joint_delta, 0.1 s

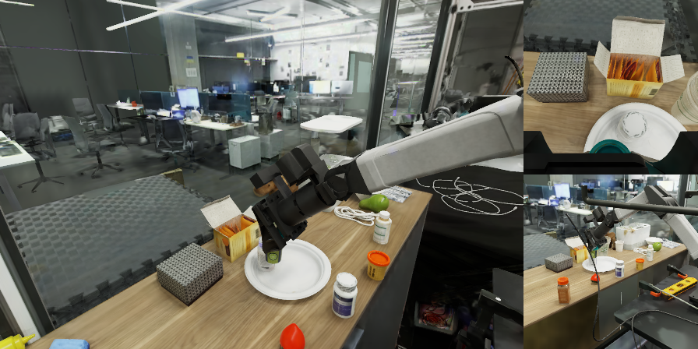R joints 5 137 107 -12 0 0, 604 48 116, 74 6 -67, 8 -100 0, 47. Camera 300 416 472, 63 -69 -36, -75 -66 -2

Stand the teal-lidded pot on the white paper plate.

R497505500488503500458
